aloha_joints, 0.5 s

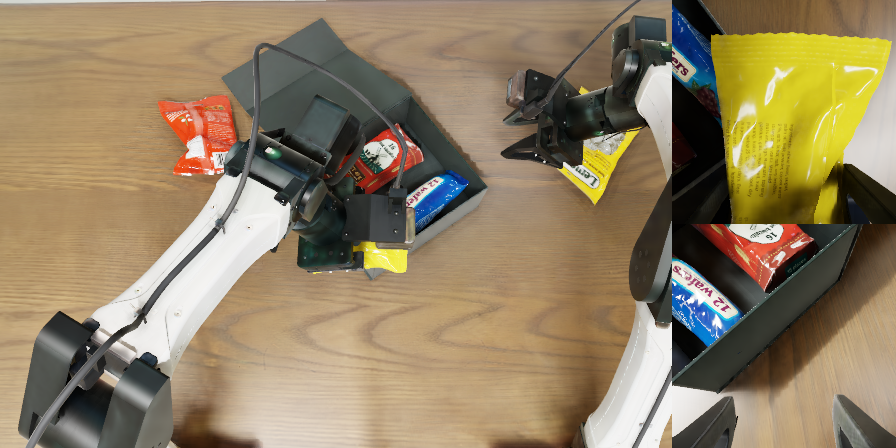R joints -8 129 104 -64 -45 -88, 450 -196 108, 11 70 -71, 99 -16 -1, 47. L joints -30 99 78 -58 22 61, 279 20 153, -2 -41 -91, -100 3 1, 49. Camera 37 30 917, 33 2 -94, 0 -100 -2
[-0.529, 1.722, 1.361, -1.017, 0.384, 1.058, 0.54, -0.141, 2.252, 1.807, -1.112, -0.791, -1.539, 0.52]

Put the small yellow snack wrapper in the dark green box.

[-0.588, 2.086, 1.713, -0.896, 0.283, 0.349, 0.51, -0.141, 2.252, 1.807, -1.112, -0.791, -1.539, 0.51]
